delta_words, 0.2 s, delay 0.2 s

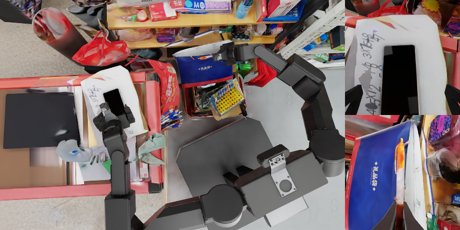R 220 1234 395, -55 81 19, -19 -34 92, 8. L -233 1029 102, -19 72 67, 95 -4 31, 99. Camera 1654, 0 100 8, 100 0 0

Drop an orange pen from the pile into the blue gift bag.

R right 4 down 19 away 34 cw 2 tipright 1 open 23 L right 0 tipaway 0 open 1
